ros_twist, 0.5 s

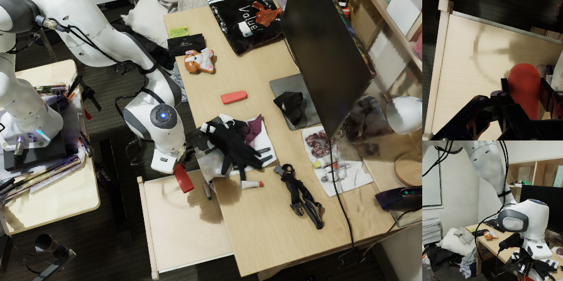R 420 -324 110, 0 0 -100, 98 20 0, 37. Camera 400 -790 1202, 13 43 -89, 95 -31 -1

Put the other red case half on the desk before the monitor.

twist: {linear: {x: 0.076, y: 0.089, z: -0.001}, angular: {x: 0.00, y: 0.00, z: 0.34}}
gripper: {position: 0.023}
